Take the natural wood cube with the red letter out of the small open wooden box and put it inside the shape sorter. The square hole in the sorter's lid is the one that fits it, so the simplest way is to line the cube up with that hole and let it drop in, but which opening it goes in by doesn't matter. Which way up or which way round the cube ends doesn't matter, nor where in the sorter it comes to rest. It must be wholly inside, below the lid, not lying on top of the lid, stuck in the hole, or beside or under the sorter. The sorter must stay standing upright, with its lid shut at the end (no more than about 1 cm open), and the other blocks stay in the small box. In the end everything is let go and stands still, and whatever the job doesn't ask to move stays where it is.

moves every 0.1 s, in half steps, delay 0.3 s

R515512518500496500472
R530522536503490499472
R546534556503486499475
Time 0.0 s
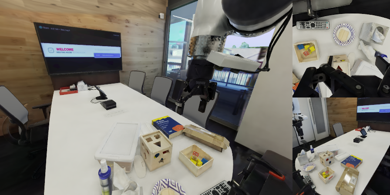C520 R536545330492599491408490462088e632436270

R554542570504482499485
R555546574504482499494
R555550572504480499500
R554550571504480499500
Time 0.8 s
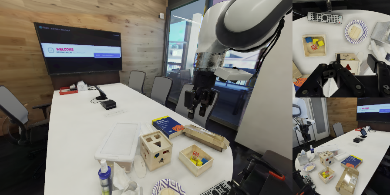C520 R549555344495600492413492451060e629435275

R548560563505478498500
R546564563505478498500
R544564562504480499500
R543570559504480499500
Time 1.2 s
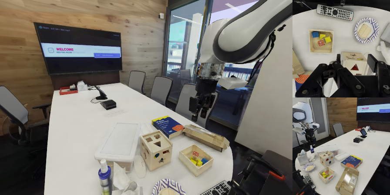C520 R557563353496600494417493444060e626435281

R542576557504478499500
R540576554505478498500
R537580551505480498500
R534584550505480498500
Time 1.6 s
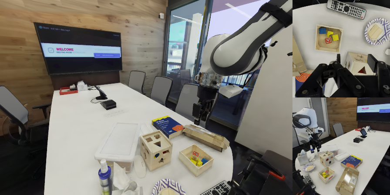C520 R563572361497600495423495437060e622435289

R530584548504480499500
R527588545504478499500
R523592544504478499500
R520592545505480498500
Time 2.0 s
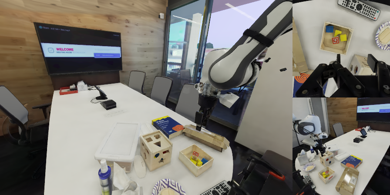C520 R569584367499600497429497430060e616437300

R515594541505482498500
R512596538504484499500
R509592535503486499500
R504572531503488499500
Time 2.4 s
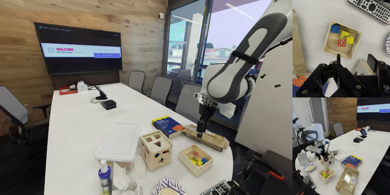C520 R573597371500600498435498424060e611441312

R501562528503492499500
R500552525504494501500
R500546523504494501500
R501540522
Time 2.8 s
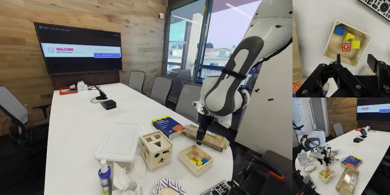C520 R575609373501600498439499421060e605448323

R499534521
R497528520
R498524518
R500522519
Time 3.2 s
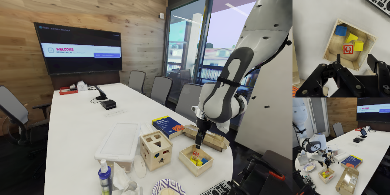C520 R575616374501600499440499420060e602452329

R500522517
R500520517
R500516517
R499510516
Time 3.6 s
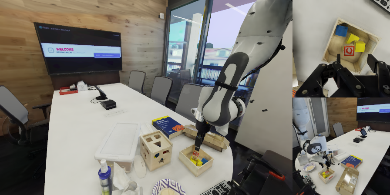C520 R575619374501600499440499420060e601455331

R499504516
R499502516
R499500516
R499500515
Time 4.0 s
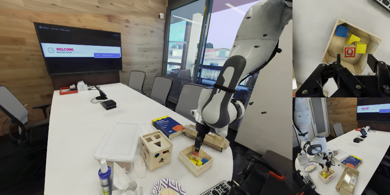C520 R575621374501600499440499420060e600457333

R500502513
R501502509
R501502504
hold
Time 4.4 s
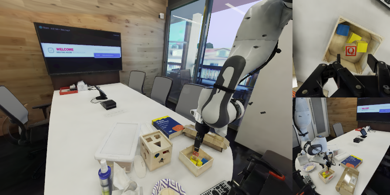C520 R575621375500600500441500420060e600457333

hold
hold
hold
R496520499
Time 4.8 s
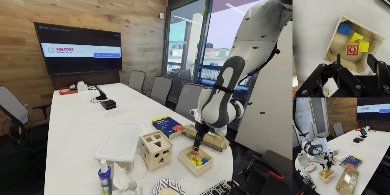C520 R575622376500600500441500419060e600458334

R494538500
R494540500
R494546500
R494544500
R494540500
R494534500
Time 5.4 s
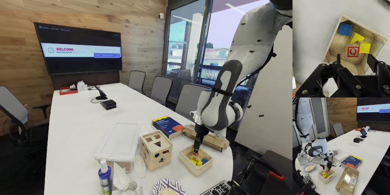C520 R575625376500600500441500419060e599460336

R494528500
R494524498
R494520498
R495520496
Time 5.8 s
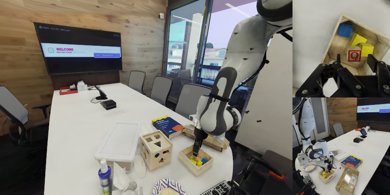C520 R575631376500600500441500419060e597465340

R495518496
R494512498
R494508498
R494504498
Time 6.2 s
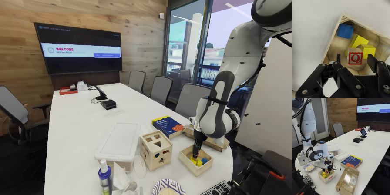C520 R575634376500600500441500419060e596467342

R494500498
R494500498
R494500498
R496500499500500500460
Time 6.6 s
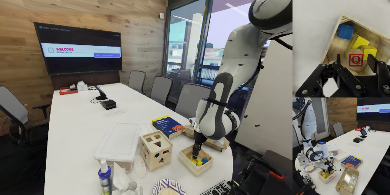C520 R575635376500600500441500419060e595469342

R497500497500502500460
R499500497500502500460
R501500498500502500460
R500500500500502500462
R501500498500502500471
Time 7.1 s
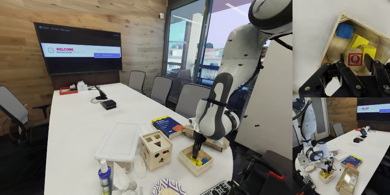C520 R575635376500600500442500419043e595469342

R501500498500502500471
R501500498500502500471
hold
hold
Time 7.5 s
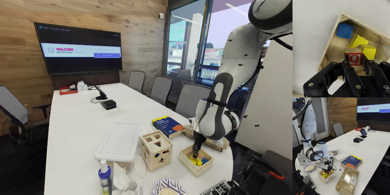C520 R575635376500600500442500419029e595469342

hold
hold
hold
hold
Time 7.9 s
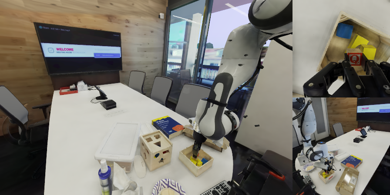C520 R574635376500600500441500419029e595468342

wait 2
R501474498
R501448498
R496404499
R494366498
R478342497496506499490
R462334493496514499490
R444360491496518499490
R434390490496520499490
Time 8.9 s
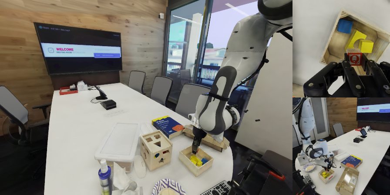C520 R573627378499600501441501419029e597462337

R433420492496518499490
R429446499496518499490
R421462509496520499490
R419470514497520497490
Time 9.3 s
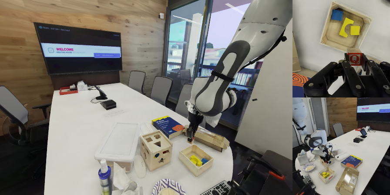C520 R563608378499600501435500424029e600450325

R414478517497520497490
R409486519496518499490
R410494522494518498490
R409502524494518498490
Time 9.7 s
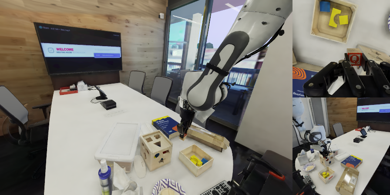C520 R551602378499600502428501431029e597449320

R407506525495520496490
R407508525495520496490
R405510524495520496490
R405512524496518499490
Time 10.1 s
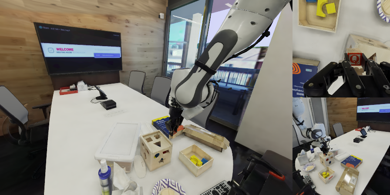C520 R537601380499600502422500437029e592452320

R409512524496518499490
R434510519497514497490
R445510519495512496490
R454508518495510496490
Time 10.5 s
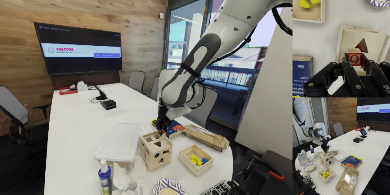C520 R523602382499600502417500445029e585457322

R456504517494510498490
R461504516496510499490
R468502514496508499490
R473502512495506496490
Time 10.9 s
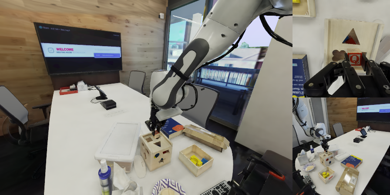C520 R514604383499600502414500449029e580461323

R478500509495506496490
R478498509495506496490
R478498509496506499490
R480498508496506499490
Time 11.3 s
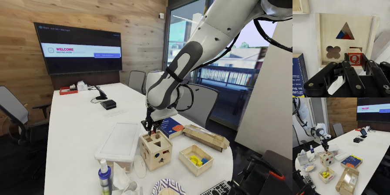C520 R510605384499600502412500452029e578464323

R487498506494504498490
R494498506494502498490
R496496505
R498494506
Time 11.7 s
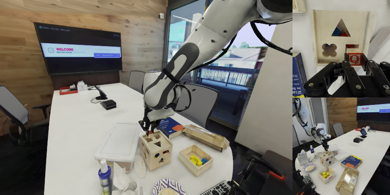C520 R507605385499600502411500454029e576466324

R499494504
R501494504
R501494504
R501496504
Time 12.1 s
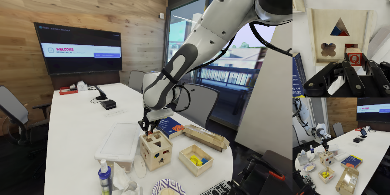C520 R506606385499600502411500454029e576466324

hold
hold
hold
hold
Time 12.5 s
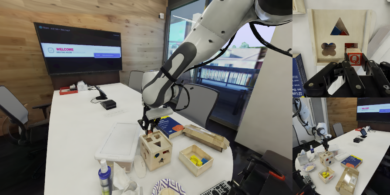C520 R506605385500600500410500456029e576466324

R500514500
R498524499
R497526501500502500490
R495526502
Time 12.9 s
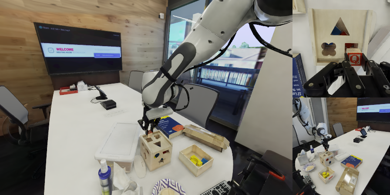C520 R506605385500600499411500455029e575467324

R494524504
R492520504
R494518504
R494516504
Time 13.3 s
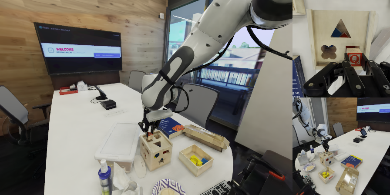C520 R507609385501600498411501455029e574469325

R494512504
R494508504
R492504504
R494500504
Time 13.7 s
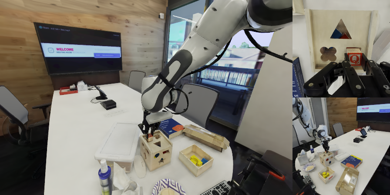C520 R507611385502600498411501455029e573470326

R496500501
hold
R498504499
R499510497
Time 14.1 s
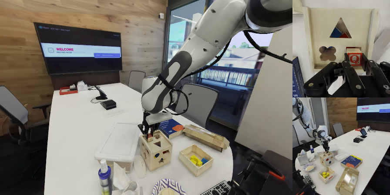C520 R506612385501600499411501455029e573471326

R501508498
R501506496
R501502496
hold
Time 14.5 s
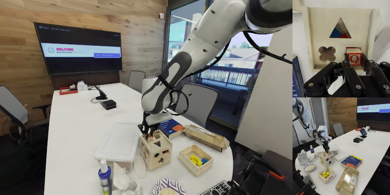C520 R506613386501600499411500455029e573471326

R501500496
R501500496
R501500496
R501500496
R501500496
R501500496
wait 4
R501498498500500500514
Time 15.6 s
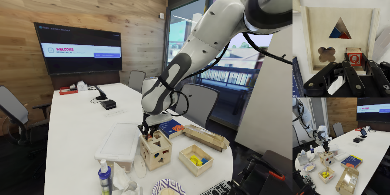C520 R506613386500600500411500455029e573472326

R501498498500500500508
R500498500500500500508
hold
hold
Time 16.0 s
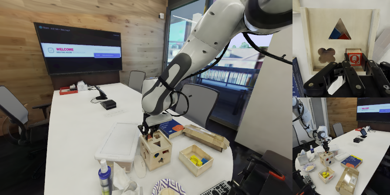C520 R506614385500600499410500455033e573472326

hold
hold
hold
hold
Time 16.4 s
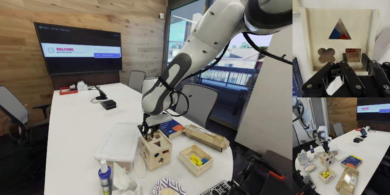C520 R506614385500600499410500456037e573471326

hold
R502480501
R502462501
R503426499501500498526
R506398496501498498526
R509374493499498496540
R514362490499498496539
R517400489499500496530
